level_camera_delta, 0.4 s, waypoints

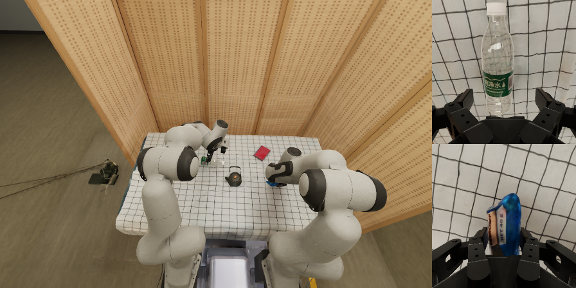R 390 1074 543, 0 100 0, 19 0 -98, 42. L -47 1035 713, -26 97 3, -12 -1 -99, 85. Camera 1153, 0 79 62, 100 0 0

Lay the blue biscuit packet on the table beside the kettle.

R436508530500522499500 L487516511501500500499
